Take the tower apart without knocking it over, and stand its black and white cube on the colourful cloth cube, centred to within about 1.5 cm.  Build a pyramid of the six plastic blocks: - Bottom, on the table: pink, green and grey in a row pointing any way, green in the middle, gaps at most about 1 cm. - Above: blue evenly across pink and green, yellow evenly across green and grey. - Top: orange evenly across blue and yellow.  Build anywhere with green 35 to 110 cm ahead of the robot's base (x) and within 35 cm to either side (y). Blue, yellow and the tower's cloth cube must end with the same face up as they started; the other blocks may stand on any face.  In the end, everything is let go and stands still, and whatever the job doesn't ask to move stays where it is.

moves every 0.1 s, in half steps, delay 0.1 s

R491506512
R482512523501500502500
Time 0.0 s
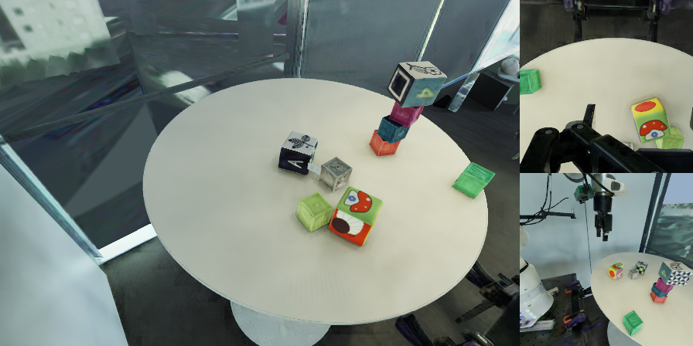C546 R588555318505600497420503440087e656470224

R459528550
R442540573
R421560600500498502500
R403576623500498502500
R392592635
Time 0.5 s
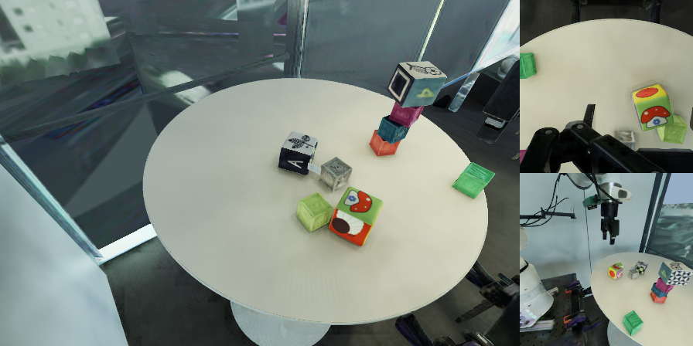C546 R581561327503600500420503440087e649467233

R387602640498496501500
R387614640
R390620636498496501500
R396630627
R402636621500494502500
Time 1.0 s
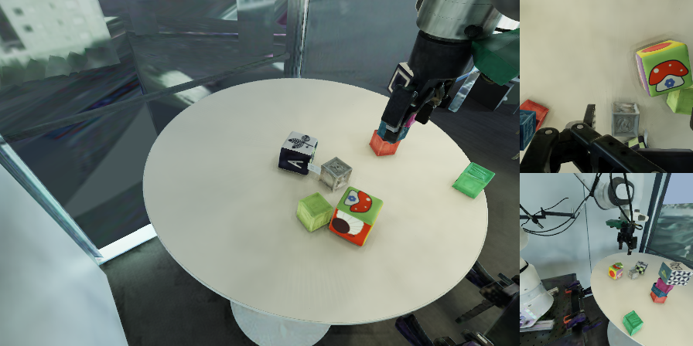C546 R563580349502600500420501439087e630467260

R416638601
R430636588
R447622566
R461606550
R473578537
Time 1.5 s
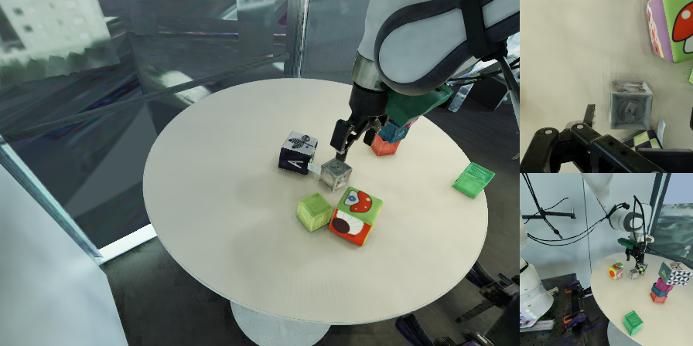C546 R551608364501600499421500439087e614478283

R481556526
R485528521
R488510516501494502500
R490498514503494503500
R493494513
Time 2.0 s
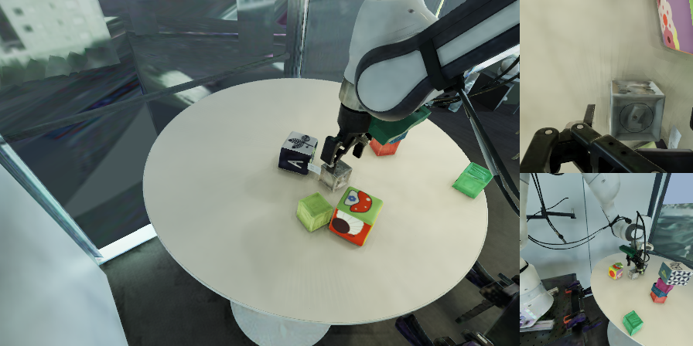C546 R550616366501600499421500438087e610483288

R493494511
R496496509
R496496507
R499498506
hold
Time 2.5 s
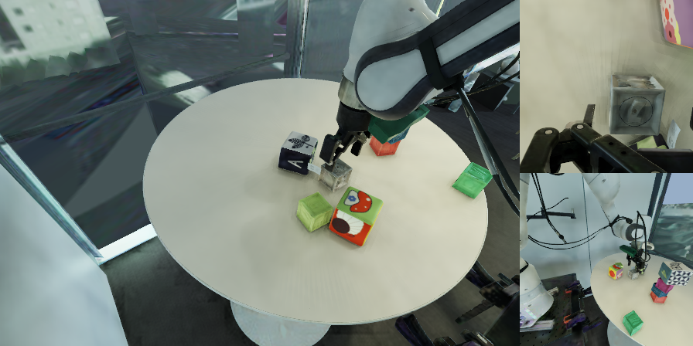C546 R549615367500600500422500437087e610483289

hold
hold
hold
hold
hold
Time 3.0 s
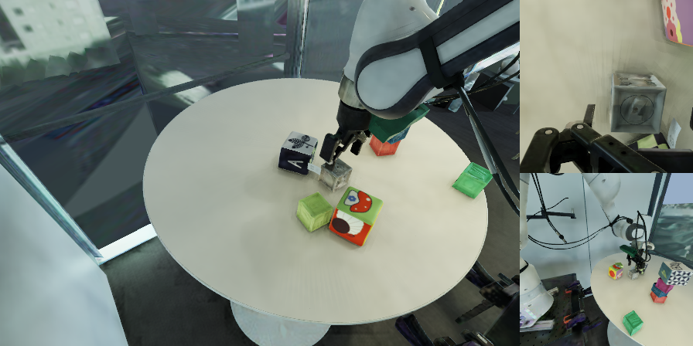C546 R549615367500600500422500437087e610483289

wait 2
R497518503500504498500
R494536509500506500500
R494560509500508500500
R494580507500510500500
R495564505499510498500
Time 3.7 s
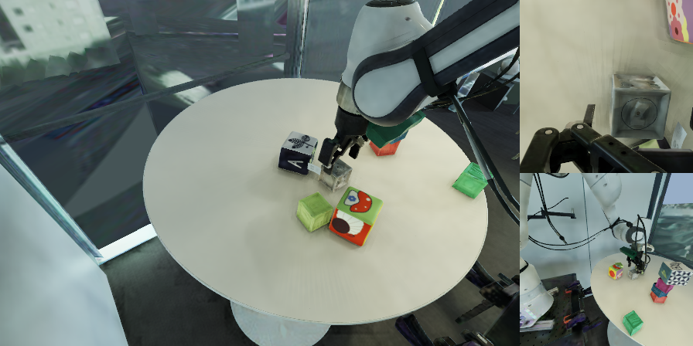C546 R549621368499600500422500437087e608486291

R497540505499508498500
R494514507500506498460
R494496507502506500460
R497492505502506500460
R500494502502506500460
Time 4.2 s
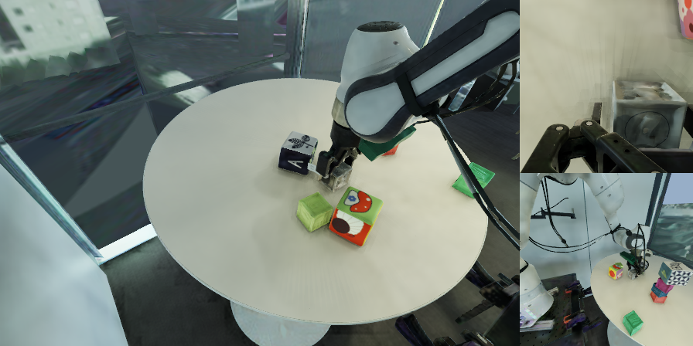C546 R548627368500600500422500438071e606489294

R500496498500506498460
R502496499500504498460
R503496497500502498460
R503498497500500498460
R503498497500500498460
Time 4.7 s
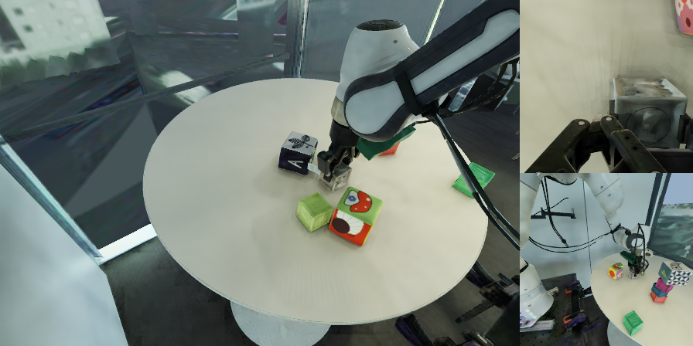C546 R548627369500600500420500440050e606489294

R503498497
R505498497
R505498497
R505498497
R505482497
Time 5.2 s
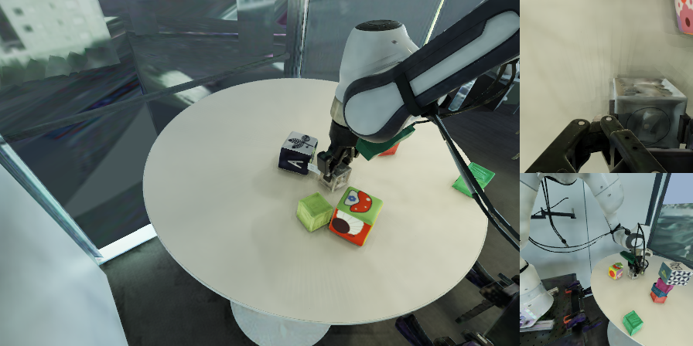C546 R548627369500600500420500440050e606489293

R503468497
R514436491
R526410486
R576408467
R619416450498502500490
R651452435
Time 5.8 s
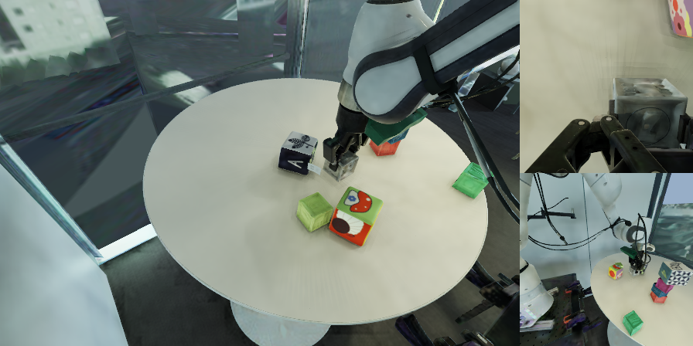C546 R552616369500600501419501441050e610483289

R665482428496500501490
R648514432
R621536442
R578552459501498506490
R543560473503496507490
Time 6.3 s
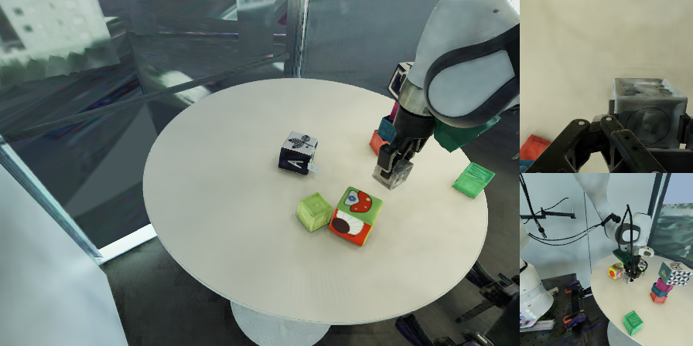C546 R580616358503600499417502444050e621474280

R515552487503496507490
R502546499501496506490
R496532507501496504490
R493522511501496504490
R493514513501496504490
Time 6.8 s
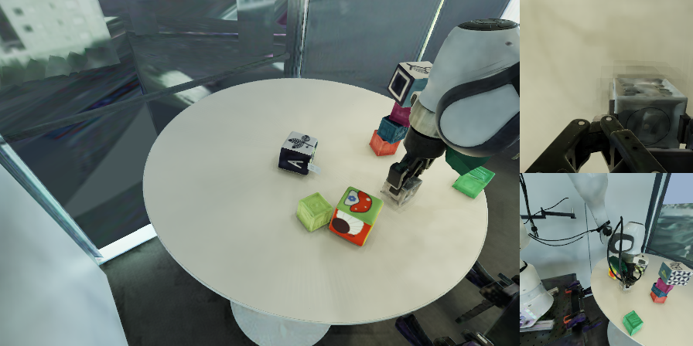C546 R583623355502600499417502444050e621475281

R493508513501496504490
R493506513501496504490
R493506511
R496506509
R496506507
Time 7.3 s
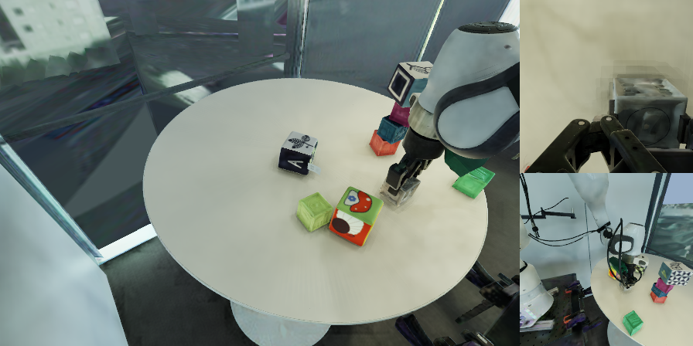C546 R583623356501600500418501442050e621475282

R497504503
R496502501
R496498499
R497498497
hold
